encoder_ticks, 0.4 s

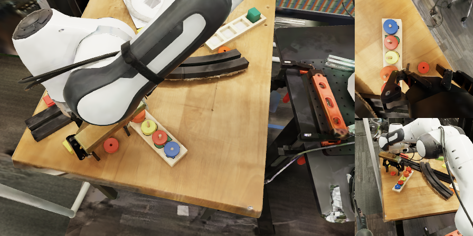R joints 7 52 5 -77 9 122 50, 683 171 8, -17 19 -97, 71 71 1, 82. Camera 525 410 634, 1 -45 -89, -100 -1 0
2127,2641,2102,1172,2154,3432,2611,82

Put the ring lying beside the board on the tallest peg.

2135,2637,2095,1179,2145,3423,2631,82
